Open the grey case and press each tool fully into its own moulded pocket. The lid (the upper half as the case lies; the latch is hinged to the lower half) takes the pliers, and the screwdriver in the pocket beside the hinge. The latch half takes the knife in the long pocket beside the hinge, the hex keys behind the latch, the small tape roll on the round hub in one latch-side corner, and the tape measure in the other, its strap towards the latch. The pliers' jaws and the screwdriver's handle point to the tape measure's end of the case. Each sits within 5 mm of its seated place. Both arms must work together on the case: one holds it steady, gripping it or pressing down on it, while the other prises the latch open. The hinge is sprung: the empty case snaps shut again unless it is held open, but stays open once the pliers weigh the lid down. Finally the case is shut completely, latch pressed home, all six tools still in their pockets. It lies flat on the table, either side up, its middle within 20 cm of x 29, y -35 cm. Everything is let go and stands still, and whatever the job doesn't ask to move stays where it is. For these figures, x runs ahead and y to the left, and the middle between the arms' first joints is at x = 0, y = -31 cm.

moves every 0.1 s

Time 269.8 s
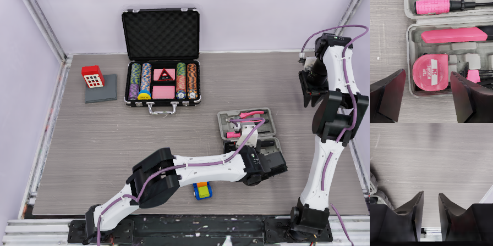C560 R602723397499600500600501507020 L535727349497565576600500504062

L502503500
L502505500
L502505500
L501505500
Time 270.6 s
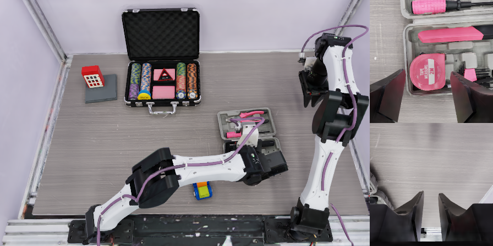C560 R602723397499600500600501507020 L536727349499566575600499503062

L498504500
L498504500
L498503500
L498504500
L498503500
L498503500
L498503500
L498503500
L498503500
L498504500500499501470
L498504499500499501470
L498504499500500501479
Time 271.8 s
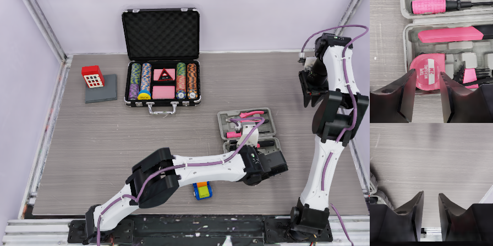C560 R602723397499600500600501507020 L536727349499566575600499503033

L498504499
L498509500
L500512500
L501516500
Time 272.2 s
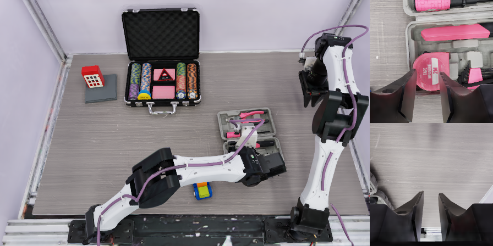C560 R602723397499600500600501507020 L535730349497566575600501503032

L503517501
L504511501
L506505502
L506506501
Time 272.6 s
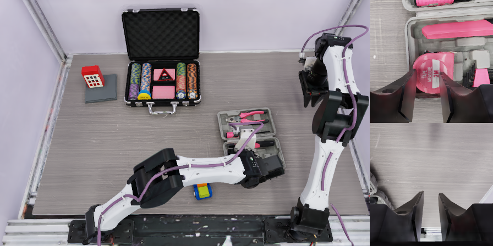C560 R602723397499600500600501507020 L535733349497566575600501503032

L503510500500500499500
L502513499
L501516499499500500500
L500517498498500501500
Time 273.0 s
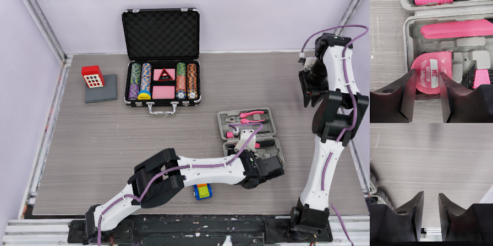C560 R602723397499600500600501507020 L535734349497566575600501503032

L499521497
L499521497
L499520497
L499521496497500502500
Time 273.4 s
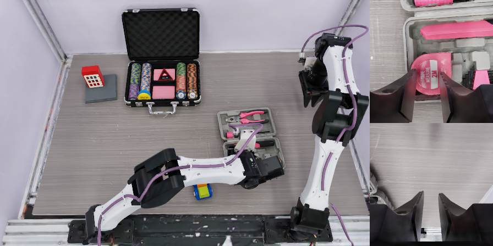C560 R602723397499600500600501507020 L535734349497566575600501503032

L499521496497500502500
L501508498498500500500
L504496500500500499500
L503487500
L504477500
L504468500
L505460500
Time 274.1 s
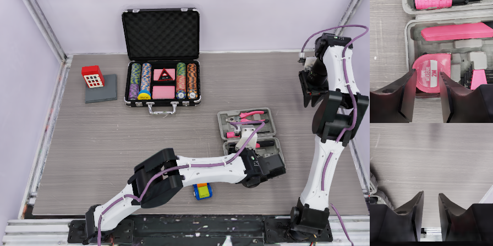C560 R602723397499600500600501507020 L535731349497566575600502503032

L503468500
L501476499
L500482499
L502483499500500497500
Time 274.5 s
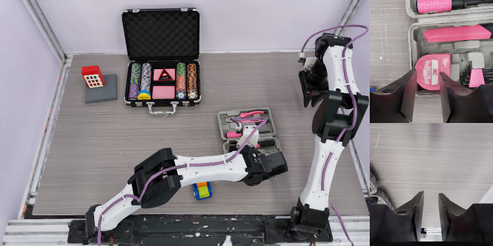C560 R602723397499600500600501507020 L535728349495566575600504503032

L504483500500500496500
L505482500501500495500
L505483500501500495500
L505484500501500496500
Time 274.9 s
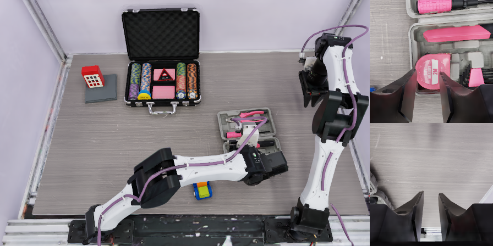C560 R602723397499600500600501507020 L535727349496566575600503503032

L504486500501500496500
L503490500500500497500
L501496499
L500502499
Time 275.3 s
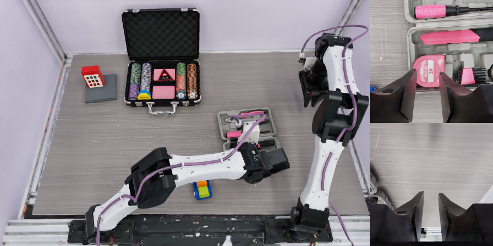C560 R602723397499600500600501507020 L536722349498566575600499503032

L499505499
L499505500
L499504500
L499504500
L499504500
L499504500
L499504500
L499504500
L499504500
L499504500
L499504500
L499504500
L499503500
L505504498500507501468
L510505496500515501468
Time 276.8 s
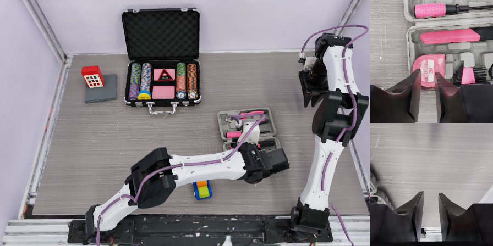C560 R602723397499600500600501507020 L536724349499566575600501501010

L519505493500527501480
L530495492500537498500
L543483492500543494500
L551476492501547491500
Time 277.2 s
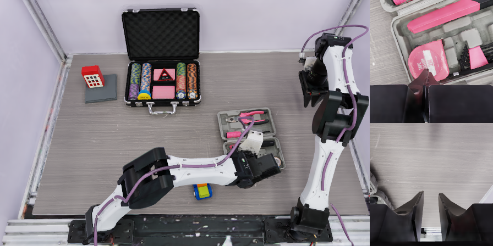C560 R602723397499600500600501507020 L538731345516570569596506471000

L553477492501548491500
L550483491501549492500
L548484491501550493500
L546483492501550493500
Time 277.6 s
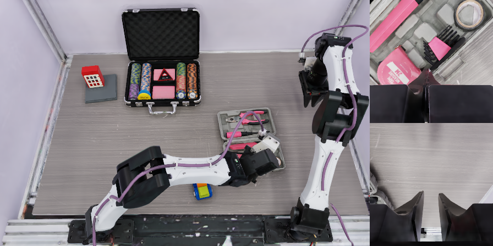C560 R602723397499600500600501507020 L548732342544573552575503433000

L546481491502550492500
L545483488502551492500
L546485486501551492500
L547488486501551492500
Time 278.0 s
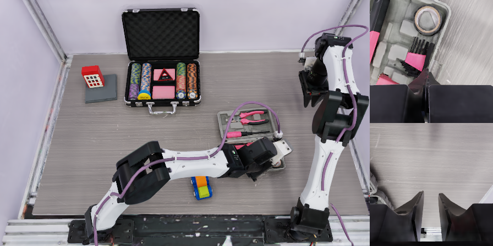C560 R602723397499600500600501507020 L557730339563573527540500408000

L539490489501539493500
L524493491501526495500
L513501493501515496500
L510506497501509496500
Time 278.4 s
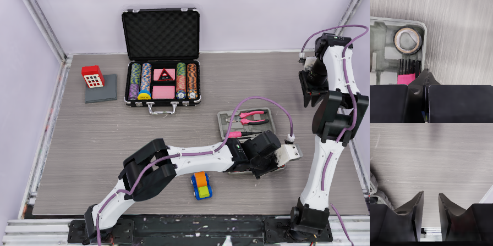C560 R602723397499600500600501507020 L562731337569571511518499402000

L510513500501507496500
L509520501501505496500
L508516502500504496500
L508509502500504496500
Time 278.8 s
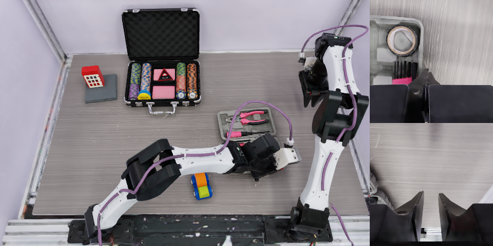C560 R602723397499600500600501507020 L562736337569572510516498401000

L509501502501503495500
L509498502501503495500
L509498506501503495500
L507499510501503495500
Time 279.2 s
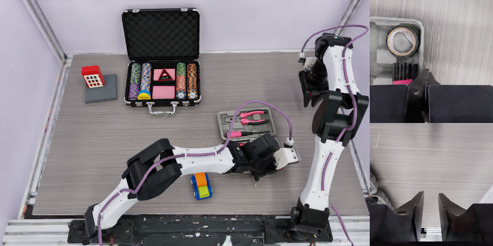C560 R602723397499600500600501507020 L563736337569571509515498401000

L506500514501503496500
L505499515501502496500
L505499517501502497500
L505498521502501497500
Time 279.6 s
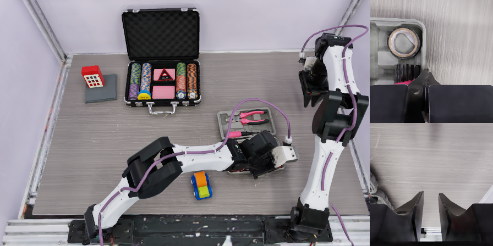C560 R602723397499600500600501507020 L563737338571571506512496401000

L505498525503500497500
L503497527504500498500
L503496523504499498500
L503496519504499498500
